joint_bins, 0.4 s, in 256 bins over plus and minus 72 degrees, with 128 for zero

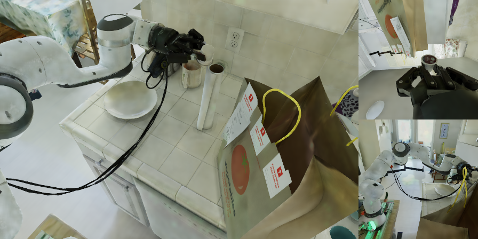R joints 60 52 -63 -80 -49 87 112, 642 -50 346, -12 -99 12, 99 -10 12, 32. Camera 115 -264 762, 54 30 -78, 49 -87 0

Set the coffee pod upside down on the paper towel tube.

125 135 128 127 124 129 128 0
